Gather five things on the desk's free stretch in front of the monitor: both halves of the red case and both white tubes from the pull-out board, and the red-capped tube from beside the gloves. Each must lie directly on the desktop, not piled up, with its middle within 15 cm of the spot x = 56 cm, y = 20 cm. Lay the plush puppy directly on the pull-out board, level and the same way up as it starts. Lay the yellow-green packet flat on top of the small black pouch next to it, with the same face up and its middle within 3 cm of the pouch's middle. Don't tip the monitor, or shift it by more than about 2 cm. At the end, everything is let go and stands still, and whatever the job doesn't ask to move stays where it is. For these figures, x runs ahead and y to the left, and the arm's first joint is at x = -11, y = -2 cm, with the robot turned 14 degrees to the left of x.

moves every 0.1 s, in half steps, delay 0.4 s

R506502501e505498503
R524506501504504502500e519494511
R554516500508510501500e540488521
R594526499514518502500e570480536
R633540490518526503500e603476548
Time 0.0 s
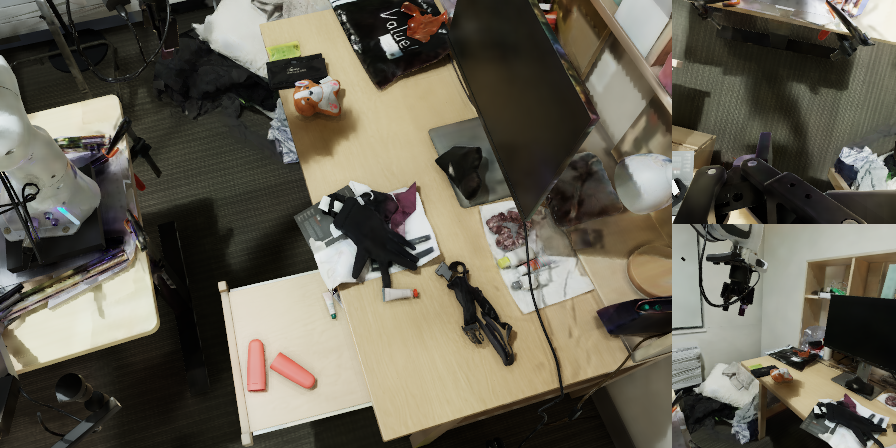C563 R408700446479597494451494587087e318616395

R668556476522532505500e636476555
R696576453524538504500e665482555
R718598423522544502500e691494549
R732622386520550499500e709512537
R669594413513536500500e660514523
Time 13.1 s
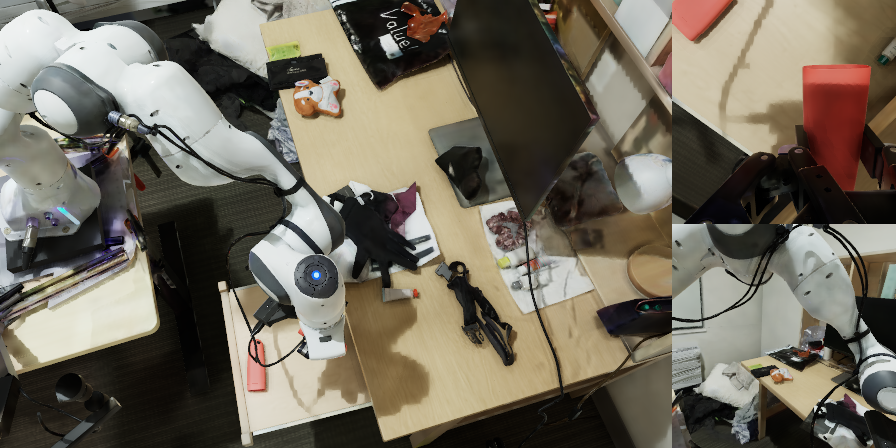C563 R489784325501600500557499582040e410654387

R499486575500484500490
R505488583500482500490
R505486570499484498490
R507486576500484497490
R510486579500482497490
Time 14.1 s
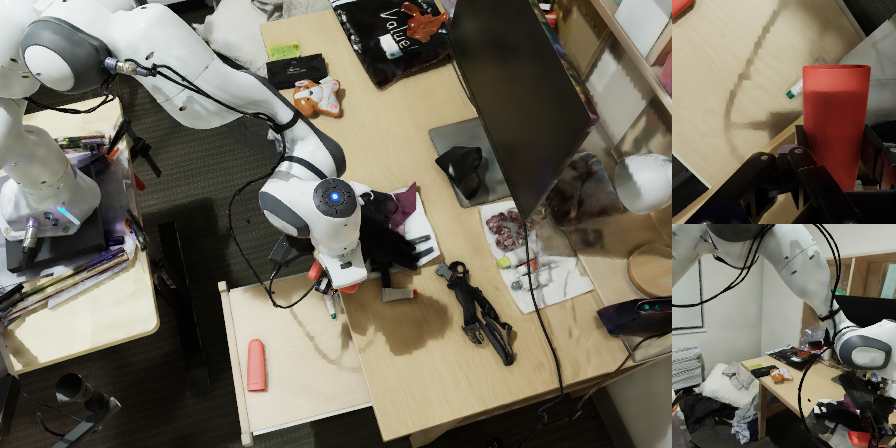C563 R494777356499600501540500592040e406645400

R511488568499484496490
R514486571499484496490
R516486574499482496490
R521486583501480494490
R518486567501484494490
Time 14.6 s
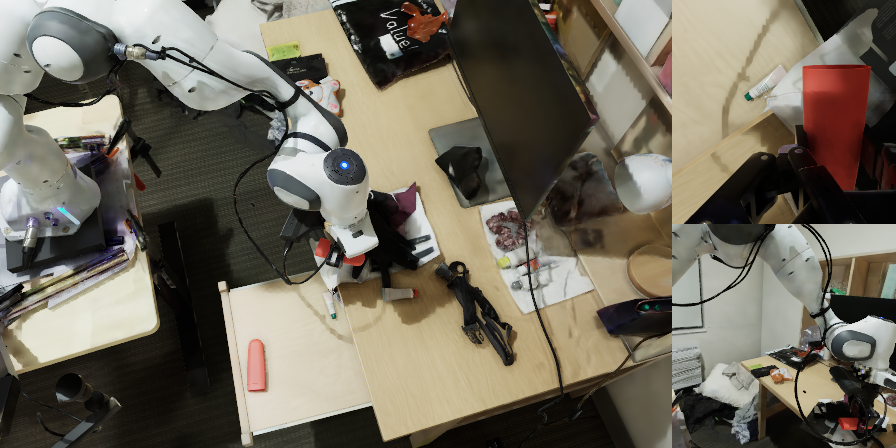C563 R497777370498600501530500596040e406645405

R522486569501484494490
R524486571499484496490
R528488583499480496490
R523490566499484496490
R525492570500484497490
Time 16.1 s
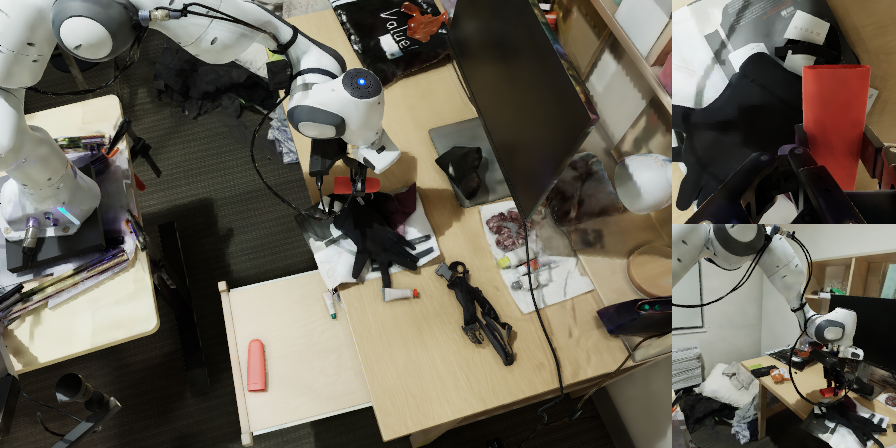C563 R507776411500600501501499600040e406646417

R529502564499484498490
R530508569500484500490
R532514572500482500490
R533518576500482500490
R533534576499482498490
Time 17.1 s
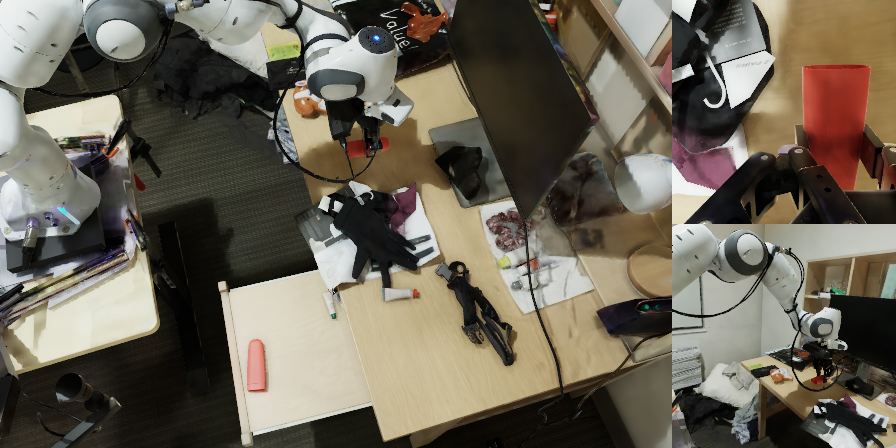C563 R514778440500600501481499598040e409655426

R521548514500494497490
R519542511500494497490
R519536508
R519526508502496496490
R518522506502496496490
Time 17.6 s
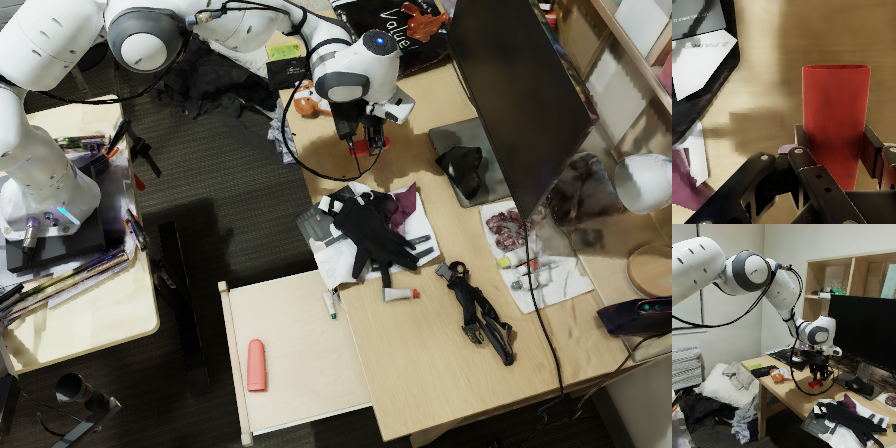C563 R516790448499600500475500597040e413666429

R518520506503496495490
R518518506503496495490
R517520505503496495490
R517514505503498495490
R517514505503498495490
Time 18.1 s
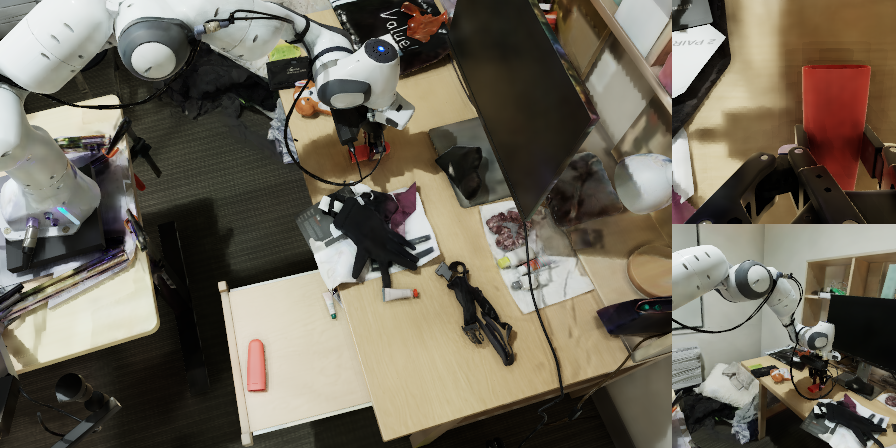C563 R516796449498600499474500597040e414672430

R517514505505498496490
R517510505505498496490
R517508505505498496490
R517504505505498496490
R517502505505498496490
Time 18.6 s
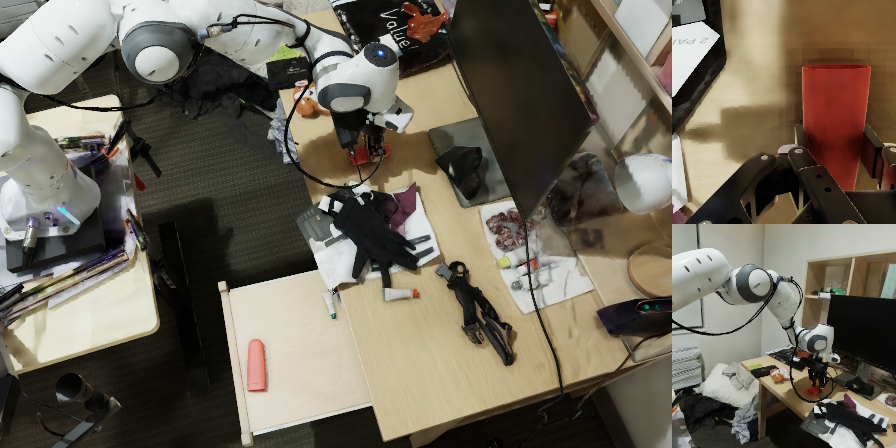C563 R516799449498600499474501596040e415674430

R515500503505498496490
R514500504505498496490
R511500501
R508500501
R504500499
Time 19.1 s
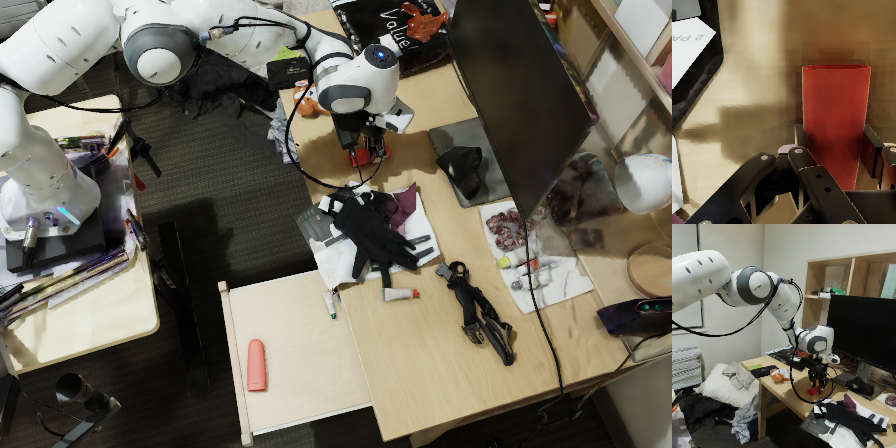C563 R516800449498600499473501596040e415675430

hold
hold
hold
hold
hold
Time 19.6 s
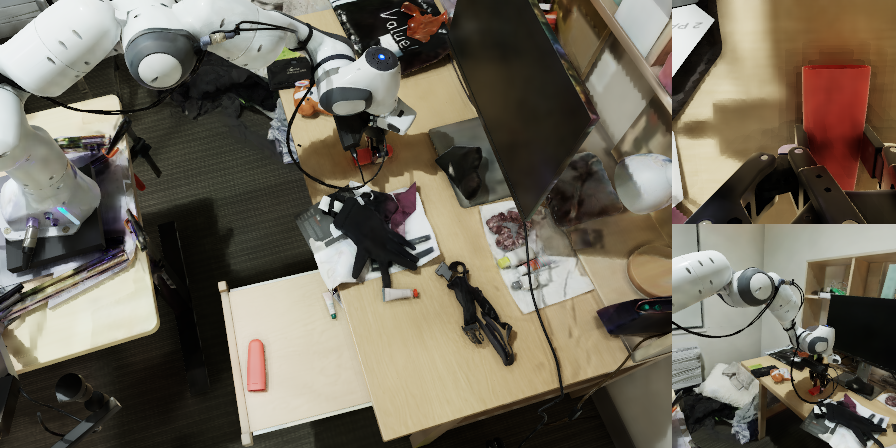C563 R518800449500600501474499596040e416676429

hold
R499500498500500500520
R499500498500500500520
R499468498500500500519
R499436498500500500511
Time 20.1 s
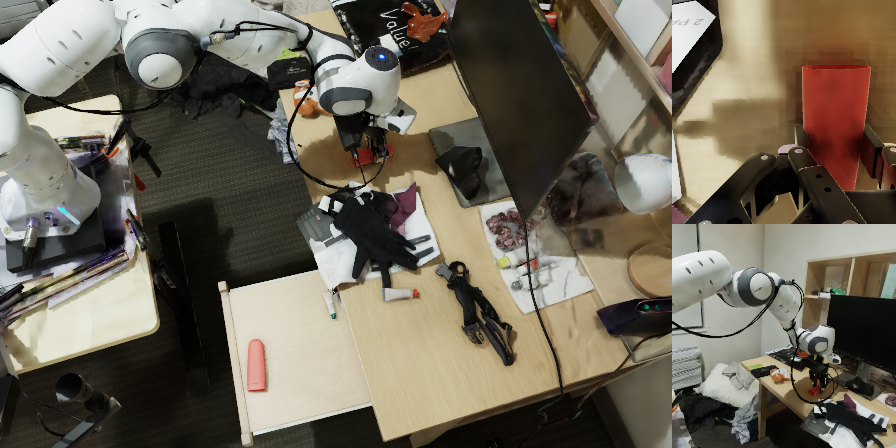C563 R518800449500600501472499596040e416676429

R494390492500504500500
R483356483498508501500
R459366456498520504492
R437390435498530507492
R424424428498536507494
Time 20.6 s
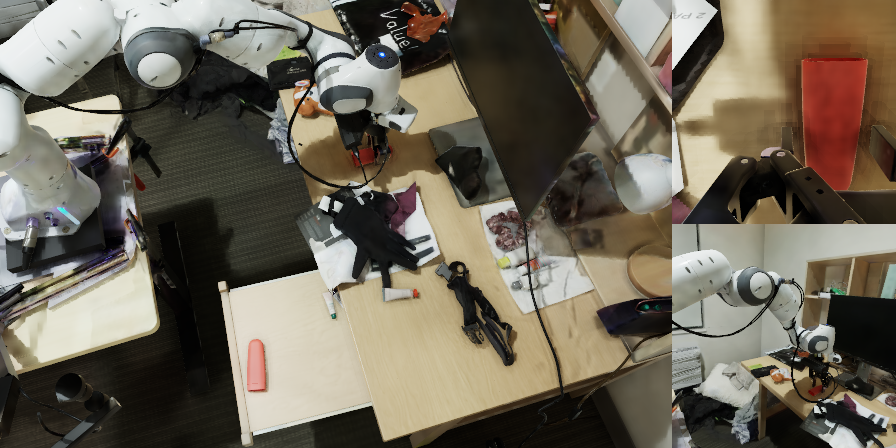C563 R520797450501600501472499596059e415674429

R415458422499542508500
R413476421501546507500
R422486432501544504500
R425488429503546503500
R425486429504548502500
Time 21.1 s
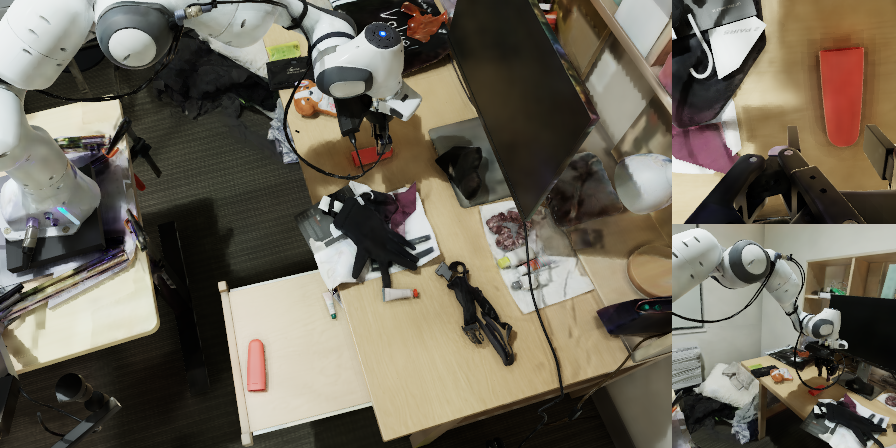C563 R519778441503600500482500598051e411659426

R431484437503544500500
R432482434503546500500
R429482431503548500500
R436484439504544499500
R433484436504546499500
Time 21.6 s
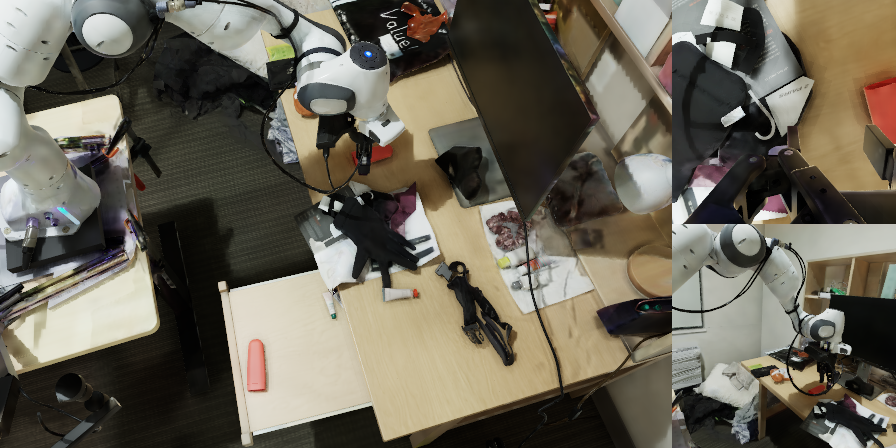C563 R509778427501600499505501600051e407651423

R432484431506548501500
R437484440506546501500
R437482435504546499500
R436482433504548499500
R440484441504544499500
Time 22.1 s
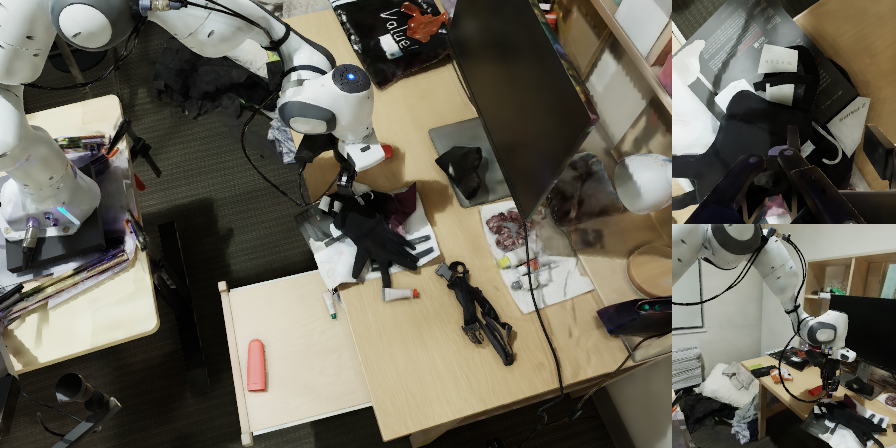C563 R501778413501600499528501596051e404645421

R437484438504546499500
R437484435504548499500
R441484442504546499500
R441484440504546499500
R440484435506548498500
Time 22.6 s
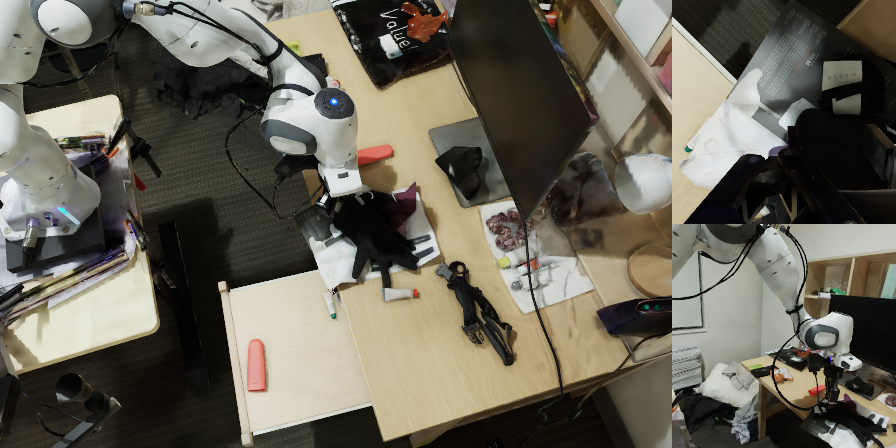C563 R493779399500600498550501587051e401641418

R444484443506546498500
R443488438506546498500
R441492437506546498500
R443494438505546496500
R442500434503544497500
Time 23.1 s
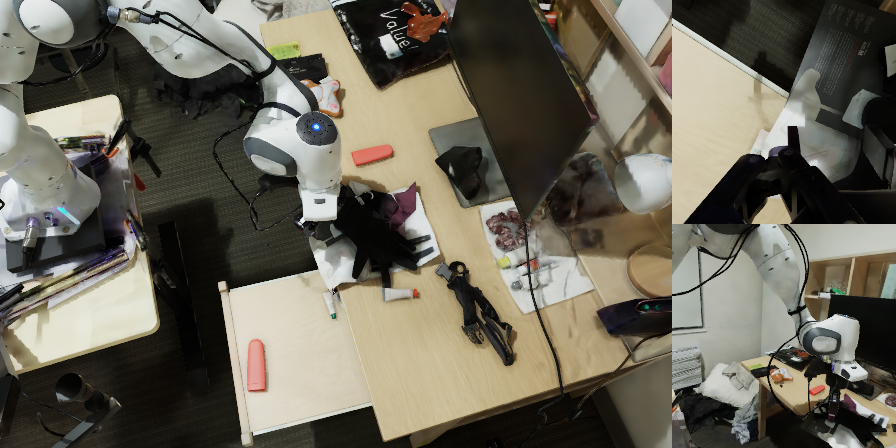C563 R485779385500600498569502573051e399638415

R442504434503544497500
R440506432505544496500
R454502452505536496500
R456508451503532497500
R456514448503532497500
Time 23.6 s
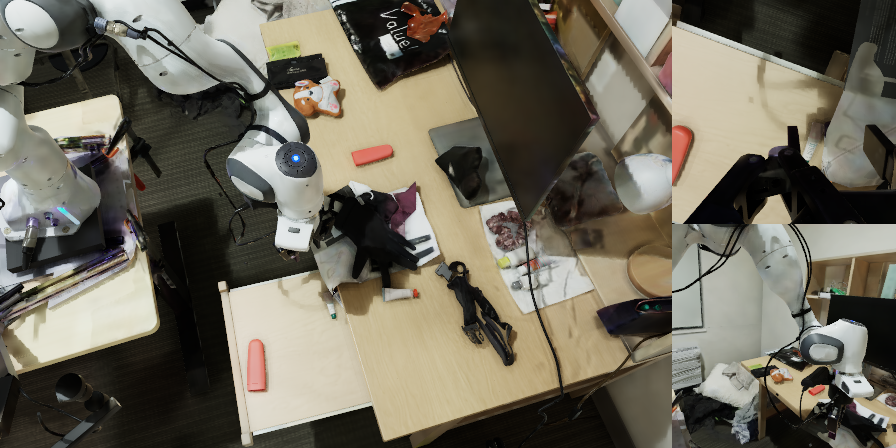C563 R477780370500600498583501555051e399637410

R454522440503534497500
R461520449503530497500
R462530446502528499500
R462536446502526499500
R460546440503526497500
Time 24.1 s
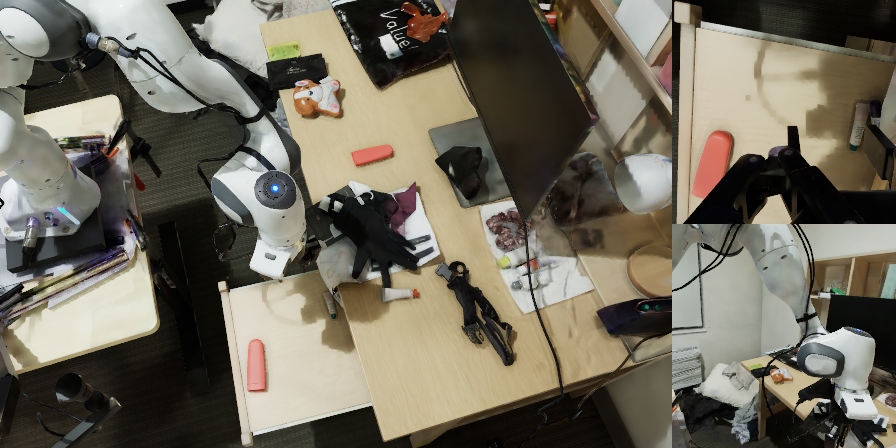C563 R469783358500600499592500540051e399637406

R468538454503520497500
R468542451503518497500
R471544449503516497500
R472550440502518496500
R481542451502514496500
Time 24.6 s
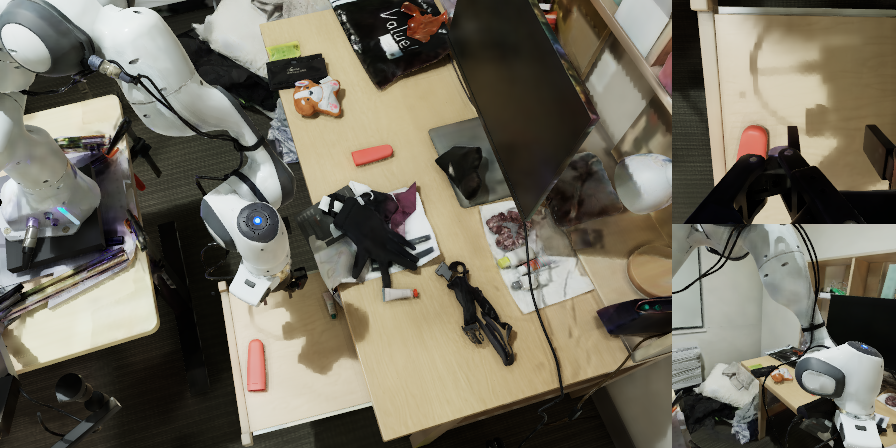C563 R461789347500600499596501526051e402640401

R481540451502514496500
R486538457502512496500
R489534460502512496500
R490530465502512496500
R492524471502510496500
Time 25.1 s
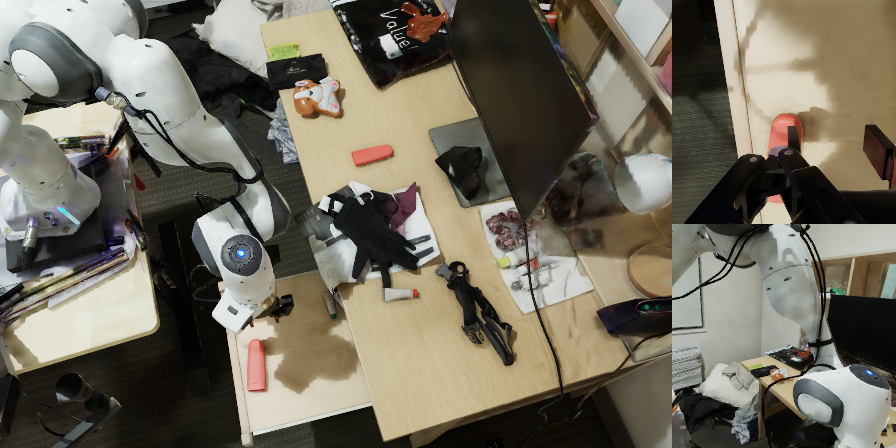C563 R454797336499600499598501518051e405645394

R496520475502508496500
R498516481502508496500
R500514484502508496500
R500512484502508496500
R499512486500508497500
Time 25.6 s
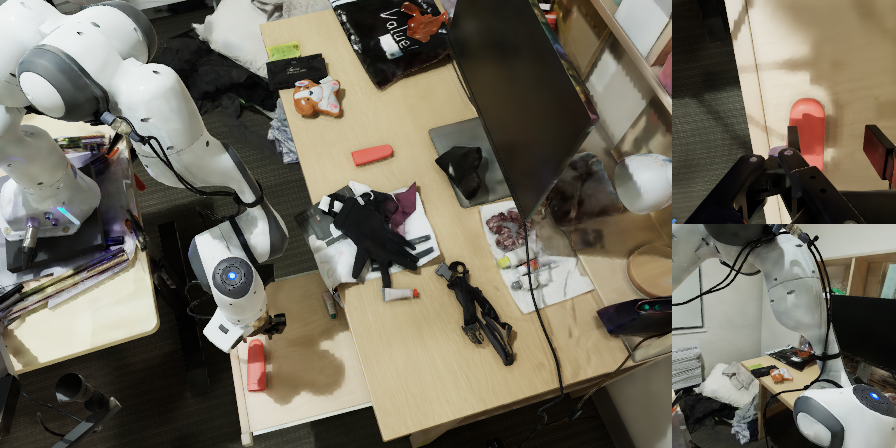C563 R450803329499600499599501513051e407649389

R499512486500506497500
R500510487502506496500
R501508492502506496500
R503504495502506496500
R505500496502504496500
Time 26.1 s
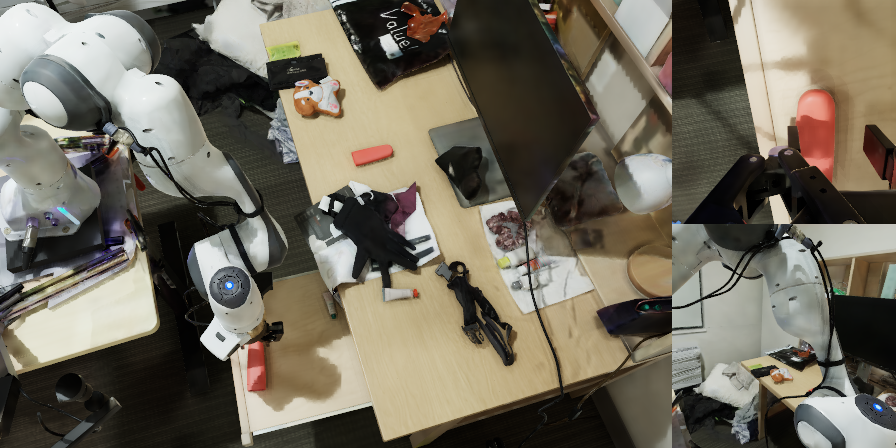C563 R449806327499600499599501511051e408651387

R506500498
R504500499
hold
hold
hold
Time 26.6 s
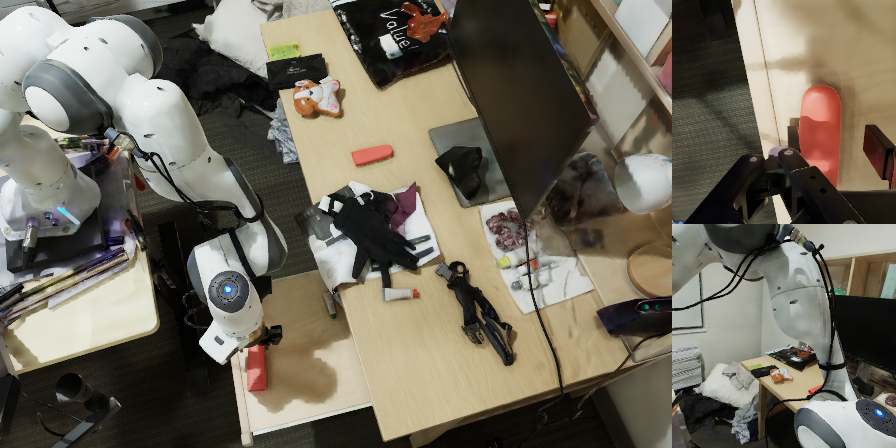C563 R448807325499600499599501510051e409652386

hold
hold
hold
R500520500
R498534501
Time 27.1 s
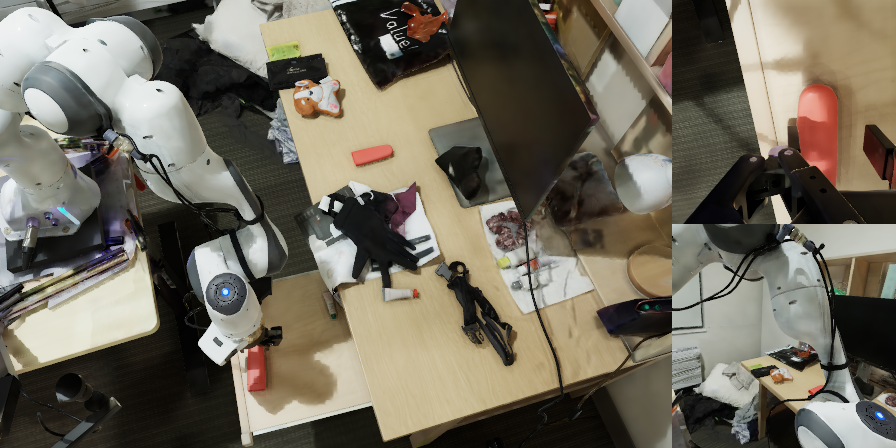C563 R449807325501600500600499509051e409653385

R497538500
R497542497
R499538496
R502534496
R502524496
R502520496
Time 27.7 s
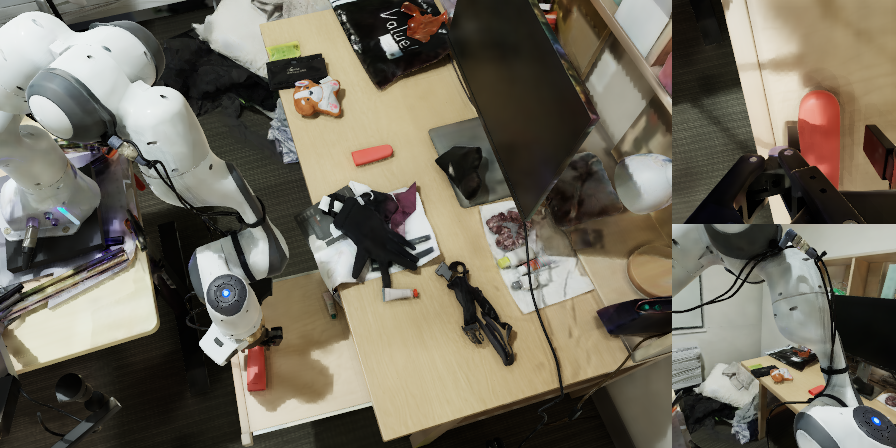C563 R449810326501600500600499509051e410655384

R503518497
R503520497
R503516497
R500516497
R500516497
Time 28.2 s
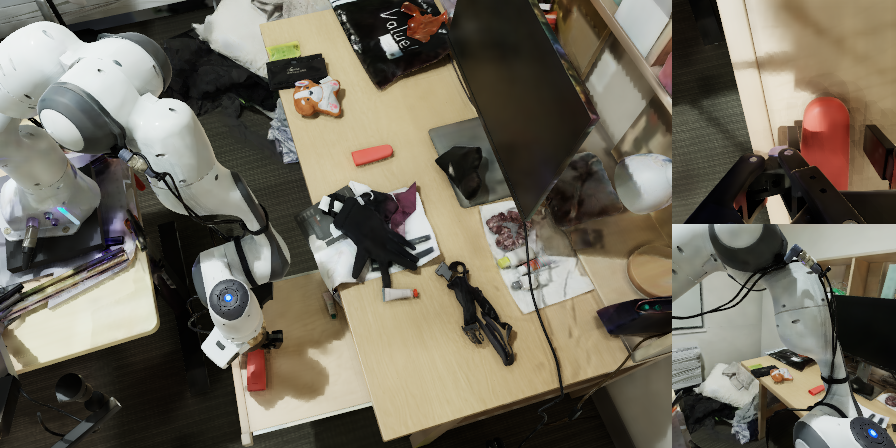C563 R448816326501600500600499508051e411659383

R500512497
R500508497
R500504497
hold
hold
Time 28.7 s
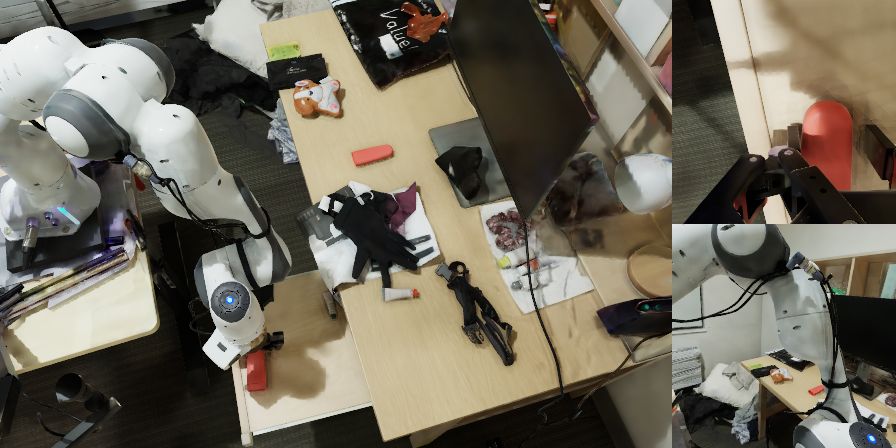C563 R449818326501600500600499508051e412661382

hold
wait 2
R500500500500500500472
R500500500500500500472
R500500500500500500475
R500500500500500500485
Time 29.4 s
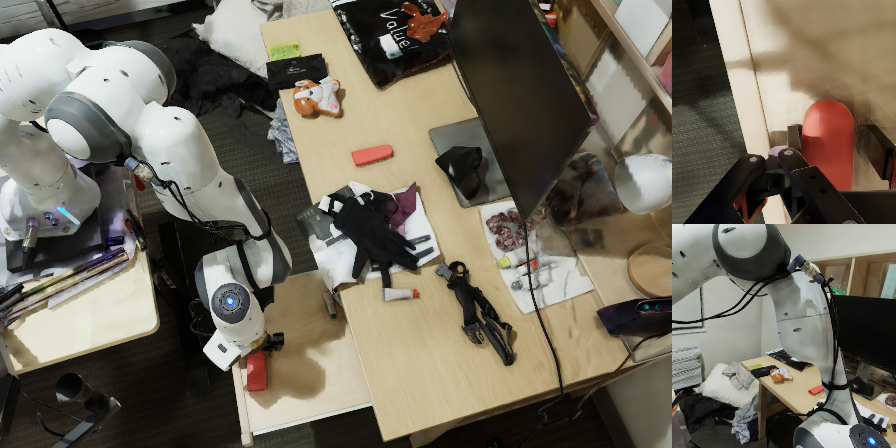C563 R449819325501600500600499509051e412662381

R500500500500500500486
R500500500500500500486
R500500500500500500486
hold
hold
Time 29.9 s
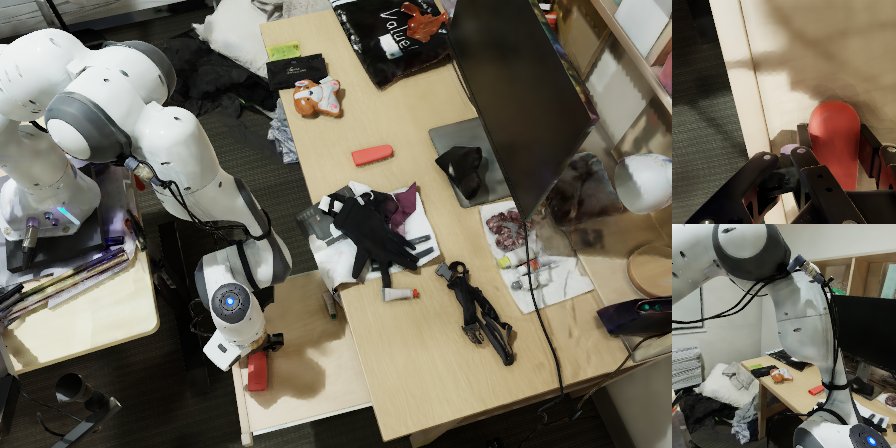C563 R449819325501600500600499509037e412661382

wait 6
R500468500
R500434500
R500386500
R495344507
R489318522
R482356532505502503490
R476358540507502505490
R480368562505494506490
R490362580503486507490
R501388604504480505490
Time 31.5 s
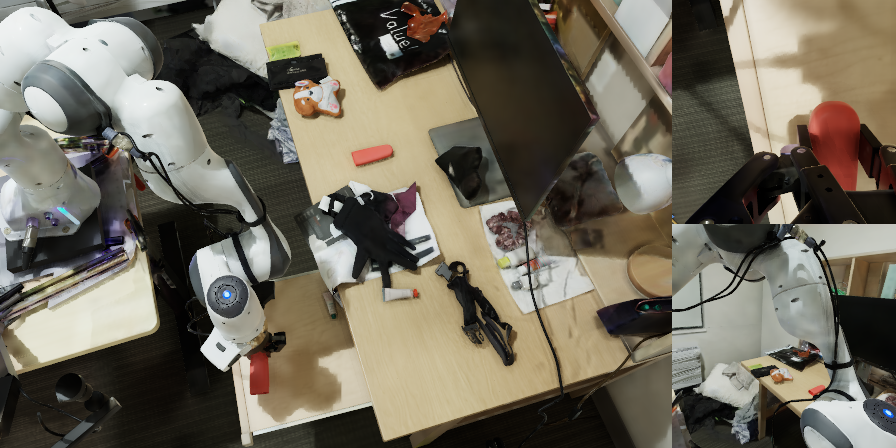C563 R452801321503600497599497511037e408651386

R508420619504478505490
R507450620504476505490
R494470592503482507490
R495482583502480506490
R500486582502478506490
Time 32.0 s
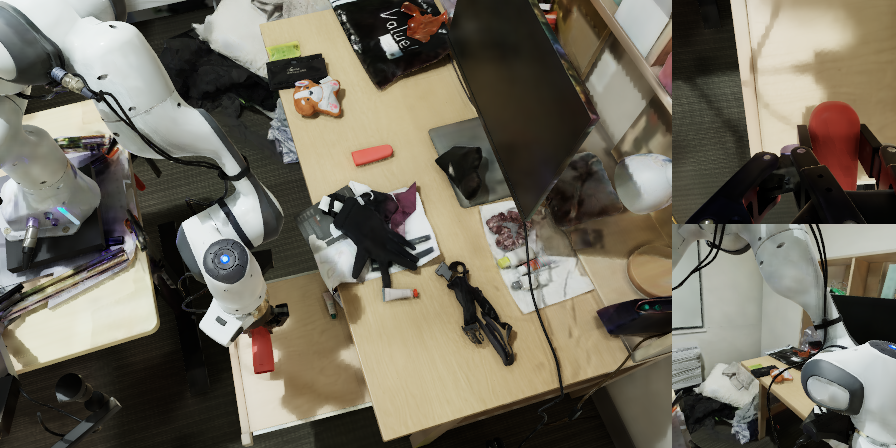C563 R456780329503600498598497521037e398636395

R507486592502474506490
R504486582501478504490
R506486585501476504490
R508486586501474504490
R513486592500470503490
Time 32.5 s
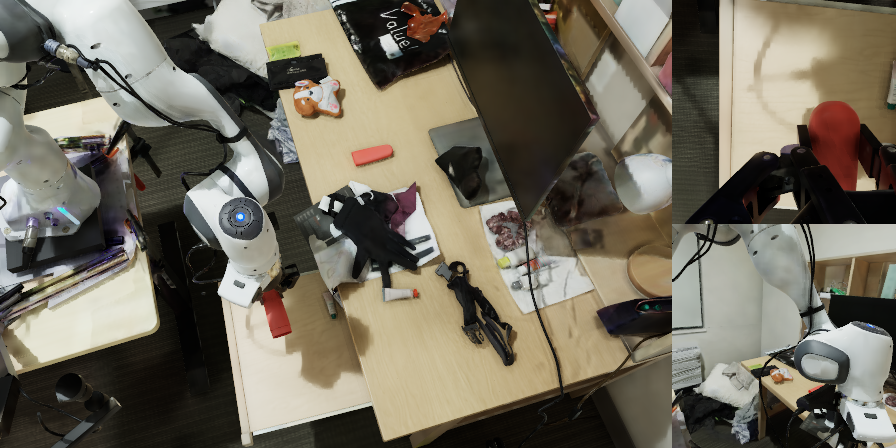C563 R461776345503600499593498536037e394632401

R509486578500474503490
R509486578500472503490
R511486578500470503490
R518486586498468501490
R515486570498474501490
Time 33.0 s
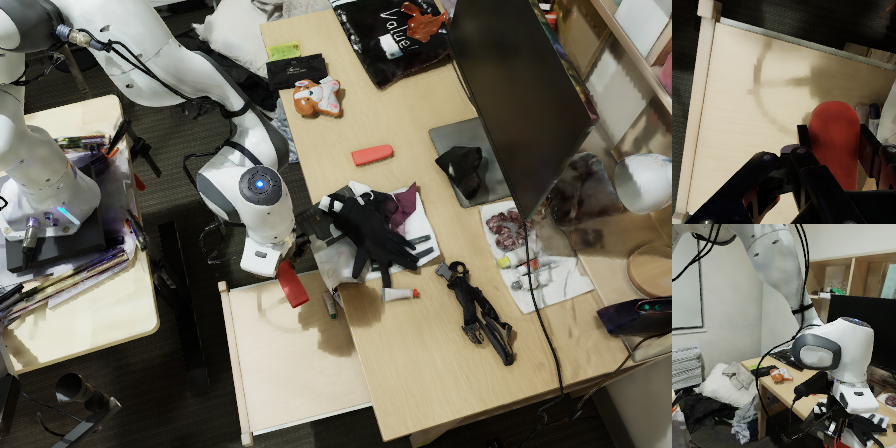C563 R466777361501600500586499551037e393631406

R518486573498474501490
R520488573498472501490
R524488581498468501490
R517490566498474501490
R518492567497472503490
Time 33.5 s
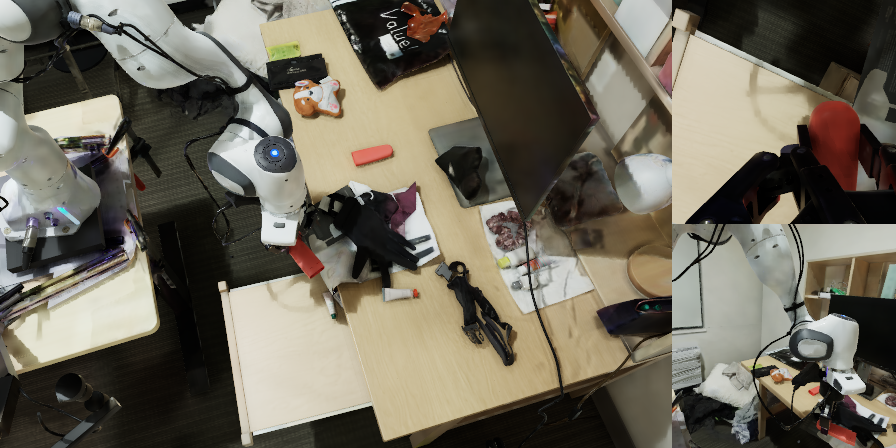C563 R471777376501600501576499565037e393631410

R521494571497470503490
R524494578498468504490
R519498565497474505490
R520500566497474505490
R521502568495472507490
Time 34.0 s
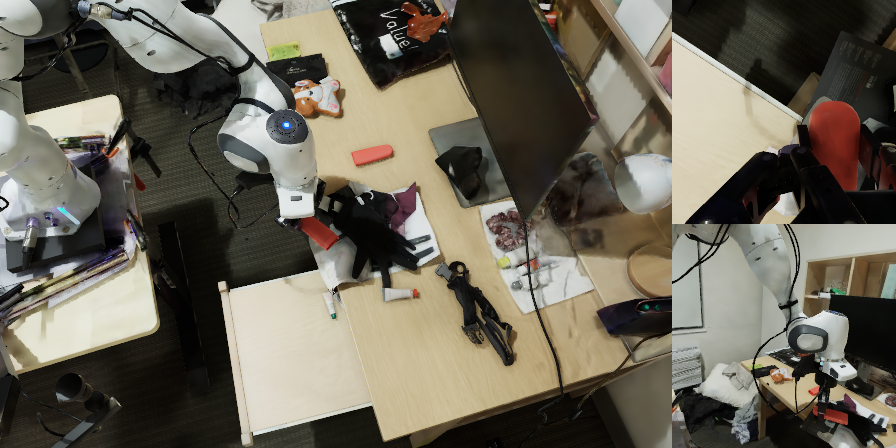C563 R477776390503600502563497577037e392631413

R526504577495468507490
R520504563495474507490
R521504565495472507490
R523504566495470507490
R528502573494468505490
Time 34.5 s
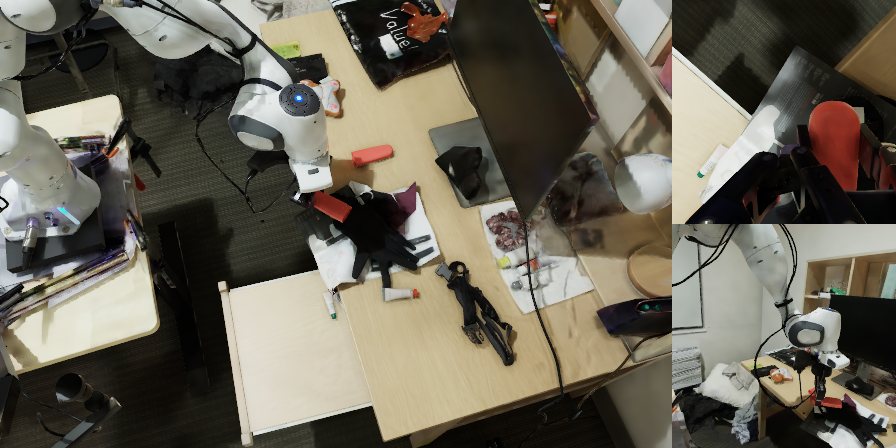C563 R483775404503600502548496587037e393633417

R522502559494474505490
R522504562494472505490
R523504566494470505490
R528504573494468505490
R522504559494474505490
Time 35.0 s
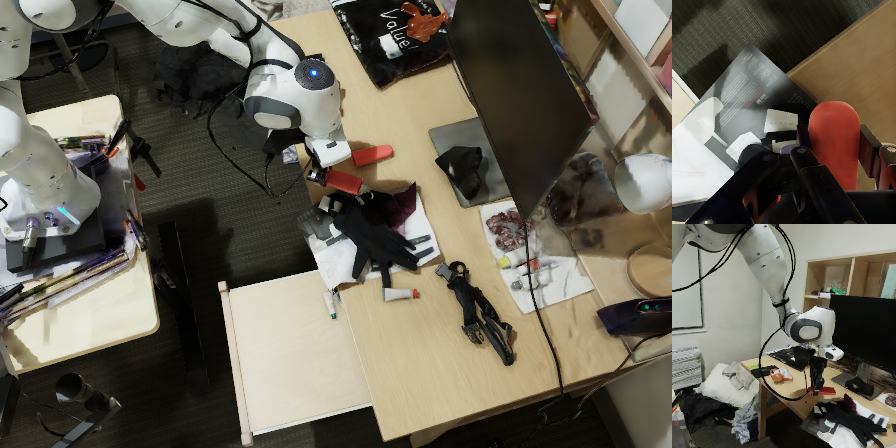C563 R488775419503600503532496595037e395636421

R525504562494474505490
R526506564492470506490
R530504573492468506490
R525504560492474506490
R527510563493474503490
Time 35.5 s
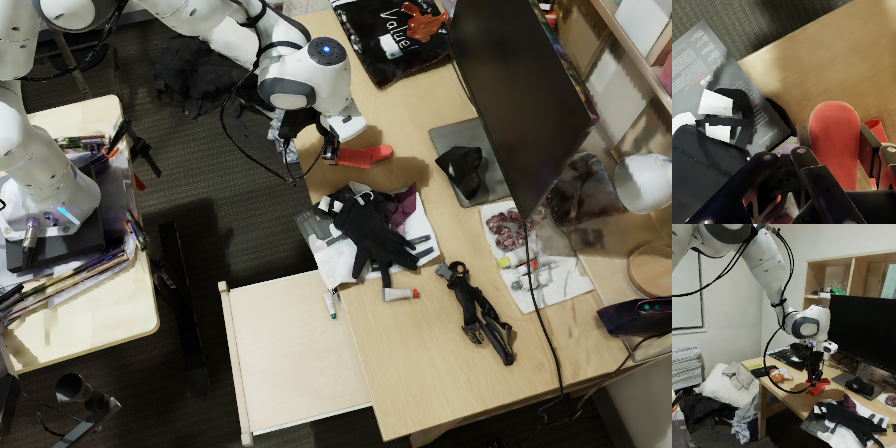C563 R494775433503600504515496599037e398639424

R529514564493470503490
R532516572493468503490
R523514551491476505490
R523528551491476505490
R524542550490476503490
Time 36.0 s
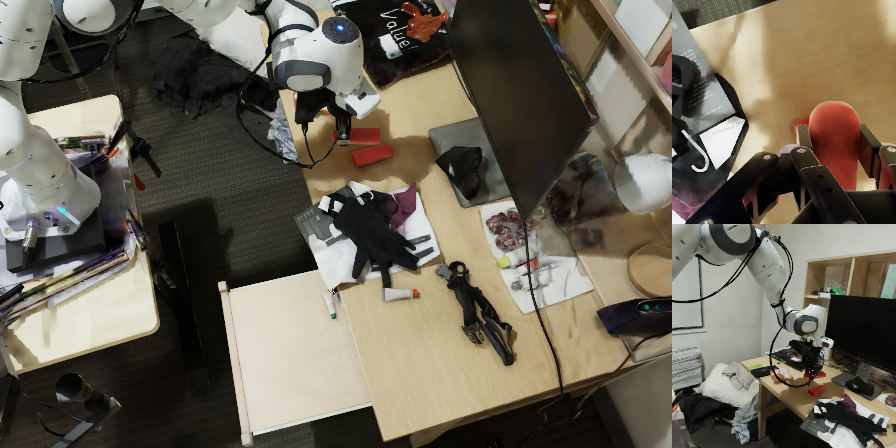C563 R499775446502600504500496600037e400643428

R522546546491478502490
R520562541491480502490
R515570532490484503490
R512560518490488503490
R510556510491490502490
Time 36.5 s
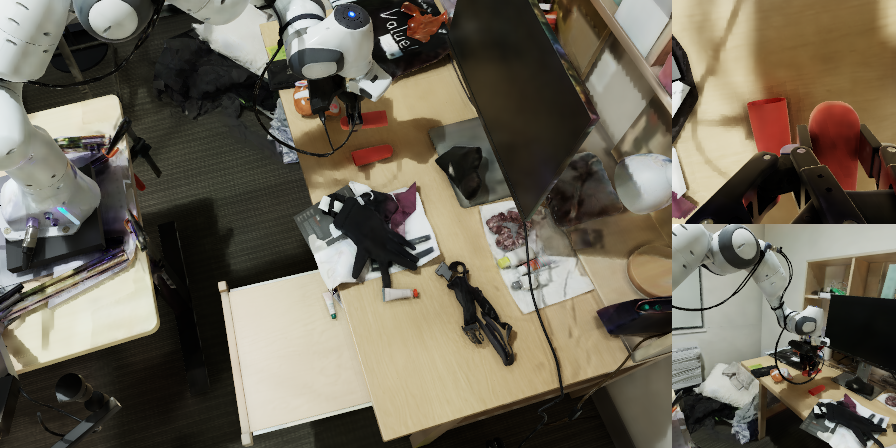C563 R504779459501600505482496598037e404652432

R508550504491492502490
R506544501493494501490
R504532499493496501490
R503528497493498501490
R503524497494498499490
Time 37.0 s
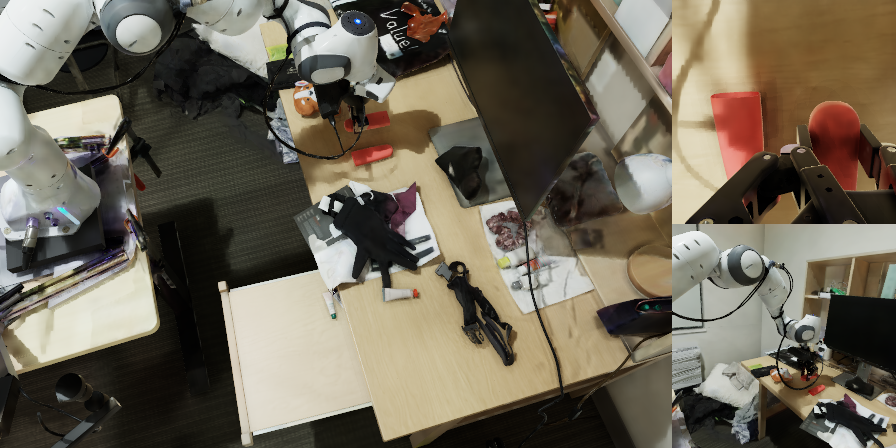C563 R506789465501600504475496597037e409661434

R503522497494498499490
R502522496494498499490
R500518497494498499490
R500518497
R500518497
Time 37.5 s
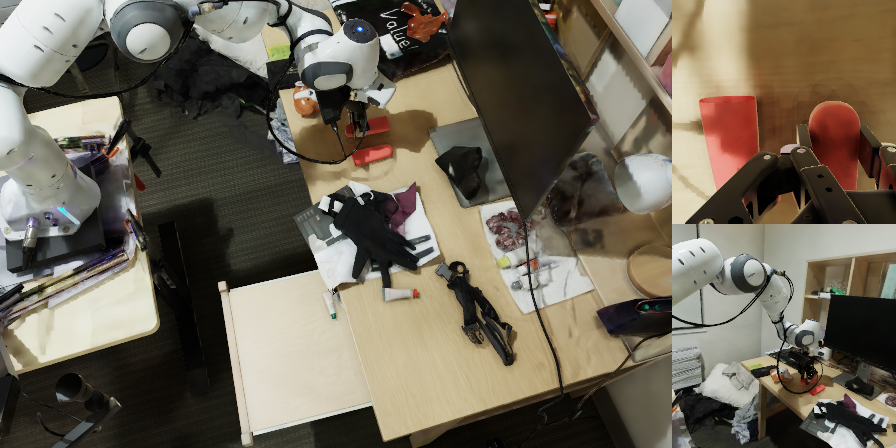C563 R507796466500600503473497596037e410666435

R500516497
R502510496
R502506496
R502504496
R499502496
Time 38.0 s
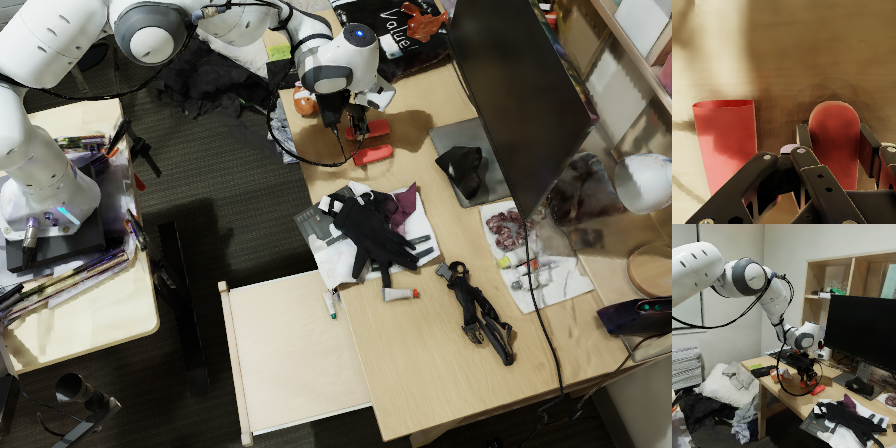C563 R507799466500600503473497596037e411668436

R499502496
R499502496
R499502496
hold
hold
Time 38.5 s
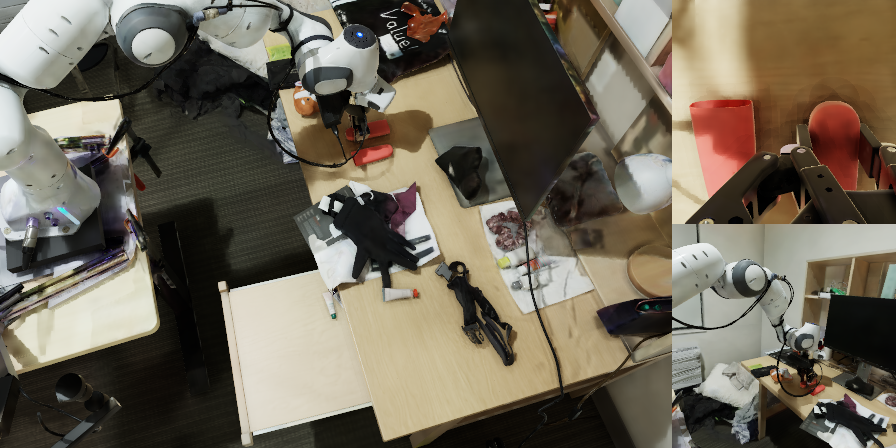C563 R507800466500600503473497596037e411669436

hold
hold
hold
hold
hold
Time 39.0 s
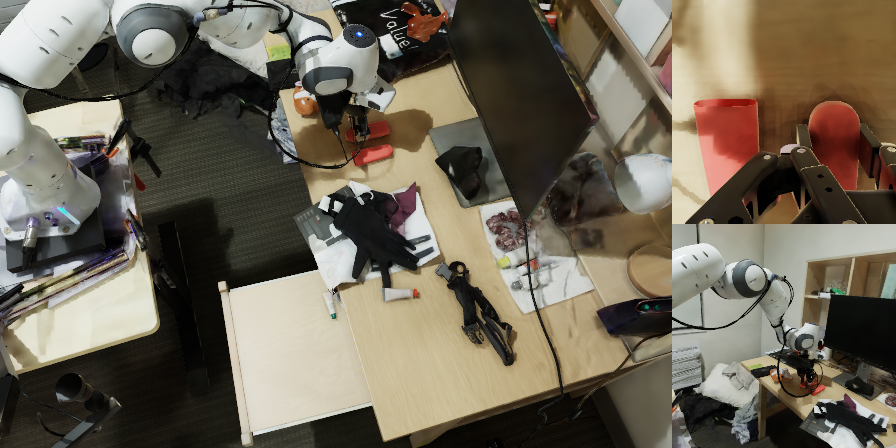C563 R507800465500600501471499596037e411670436

hold
R497500500498500501520
R499498498498500501520
R499468498498500501520
R500436497500500500512
